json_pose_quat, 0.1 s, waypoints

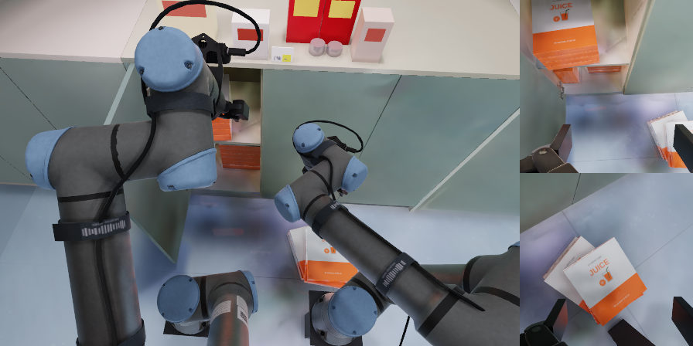R 366 -192 588, 6 -37 -93, -52 -81 28, 88. L 330 131 954, 50 -1 -87, -4 -100 -1, 88. Camera -111 7 1454, 51 3 -86, 7 -100 0
{"right": {"position": [0.366, -0.192, 0.588], "rotation": [0.172, 0.947, -0.260, 0.078], "gripper": 0.088}, "left": {"position": [0.330, 0.131, 0.954], "rotation": [0.002, 0.966, -0.021, 0.257], "gripper": 0.088}}

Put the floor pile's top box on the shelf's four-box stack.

{"right": {"position": [0.363, -0.191, 0.527], "rotation": [0.228, 0.920, -0.314, 0.057]}, "left": {"position": [0.330, 0.131, 0.955], "rotation": [0.000, 0.967, -0.021, 0.255]}}
